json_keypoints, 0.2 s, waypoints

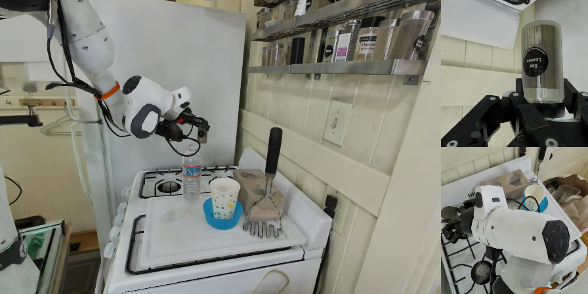R 605 270 279, 81 33 -49, -38 93 0, 43. Camera 259 -536 493, 45 83 -32, 89 -46 6
{"arm": {"points": [507.7, 230.4, 338.0, 616.5, 240.6, 279.3, 592.6, 299.2, 279.3]}}

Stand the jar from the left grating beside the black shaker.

{"arm": {"points": [498.0, 162.9, 410.3, 599.1, 187.1, 349.2, 590.9, 209.5, 349.1]}}
